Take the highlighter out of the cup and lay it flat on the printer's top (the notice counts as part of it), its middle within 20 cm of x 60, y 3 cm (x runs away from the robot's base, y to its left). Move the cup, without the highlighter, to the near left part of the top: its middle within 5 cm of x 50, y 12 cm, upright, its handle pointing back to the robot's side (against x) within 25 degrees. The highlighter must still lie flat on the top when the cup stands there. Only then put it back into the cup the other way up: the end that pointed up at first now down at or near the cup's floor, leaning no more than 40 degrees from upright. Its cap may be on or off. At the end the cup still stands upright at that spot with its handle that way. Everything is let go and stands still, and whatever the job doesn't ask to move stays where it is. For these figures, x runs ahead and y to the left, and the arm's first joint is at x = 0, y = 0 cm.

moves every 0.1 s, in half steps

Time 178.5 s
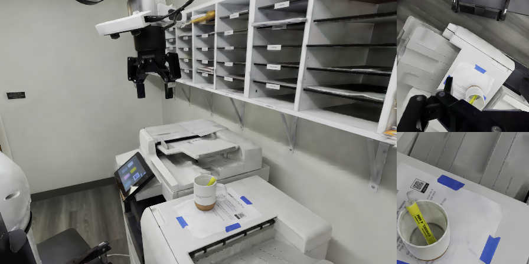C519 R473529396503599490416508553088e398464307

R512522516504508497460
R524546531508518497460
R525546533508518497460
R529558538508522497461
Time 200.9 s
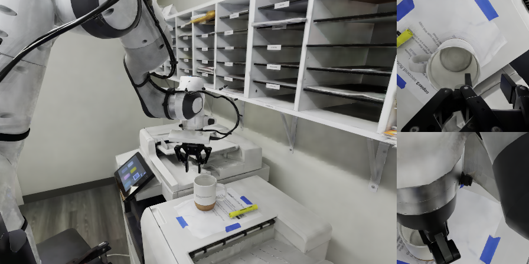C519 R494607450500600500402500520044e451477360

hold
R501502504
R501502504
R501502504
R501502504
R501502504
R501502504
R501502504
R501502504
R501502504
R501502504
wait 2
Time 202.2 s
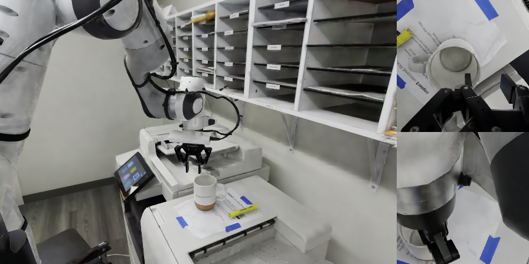C519 R494607450500600500402499520044e452477360

hold
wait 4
R500516498
R500532500
R502550500
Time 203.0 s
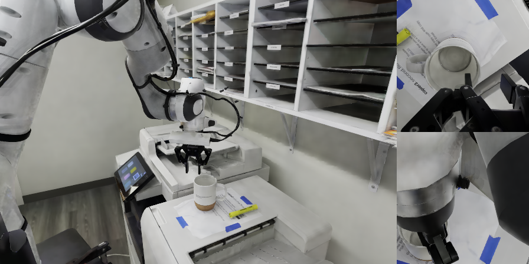C519 R494609451499600501402498521044e453478361

R504558499
R508558499
R510542499
R510532501497498494500
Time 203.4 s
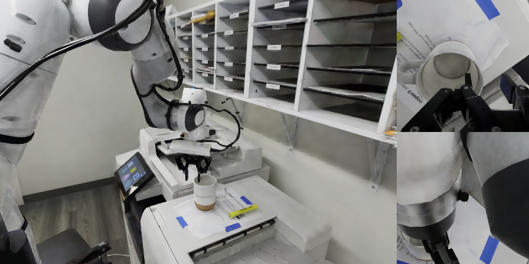C519 R494617451496600501402496521044e456481363

R510526501497498492500
R510522501497498492500
R510522501497498492500
R510522501497498492500
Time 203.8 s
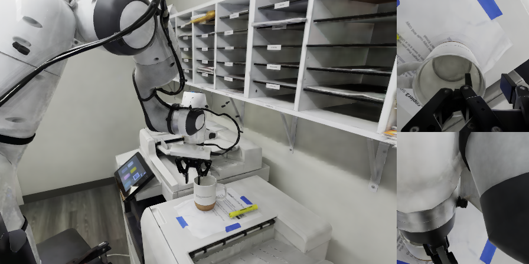C519 R494620451497600501402497521044e457483364

R510524501499498492500
R510524501499498494500
R510518499499498494500
R510512499497498494500
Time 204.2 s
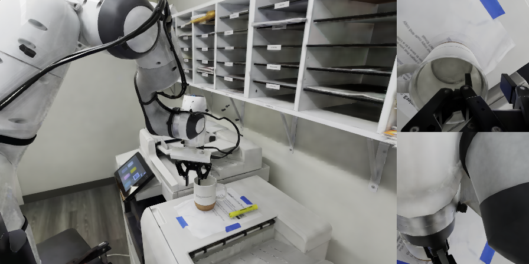C519 R494623451497600501402496521044e458484365

R510506499497498492500
R510502499497498492500
R510502499497498492460
R510500499497498492460
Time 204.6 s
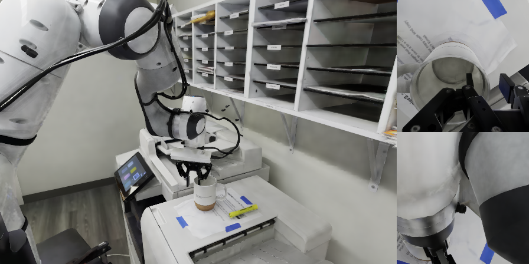C519 R494623451497600501402497521040e458485365

R508500499497500494460
R504500499499500496469
R502498498500500498478
R502498498500500500488
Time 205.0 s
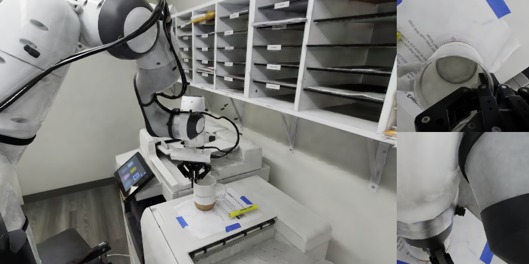C519 R495623451500600500402500521008e458485366

R500498498500500500492
R500498498500500500492
R496482499500506500492
R494466501500512500492
R488460504500526500492
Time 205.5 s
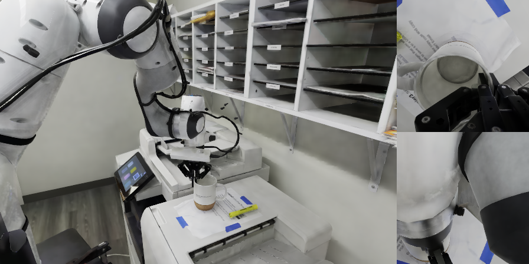C519 R495623451500600500403500523008e458485366

R480458505500536502492
R475462505498546502492
R472468504498552502492
R474472502498554502492
